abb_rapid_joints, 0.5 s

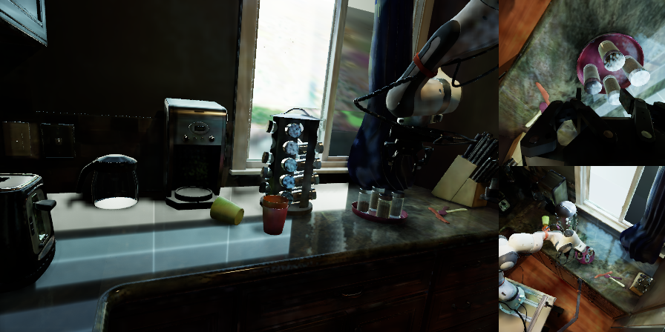R joints -15 16 -23 -118 0 147 27, 504 -407 182, 12 -23 -97, 89 45 0, 60. Camera 80 583 349, 77 -60 -19, -60 -80 7
MoveAbsJ [-15.0,15.9,-23.1,-117.8,-0.5,147.3,27.1], vmax, fine, tool0;
g_MoveTo 60.0;

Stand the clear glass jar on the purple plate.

MoveAbsJ [-15.0,16.3,-23.1,-117.5,-0.5,147.3,27.2], vmax, fine, tool0;
g_MoveTo 60.2;
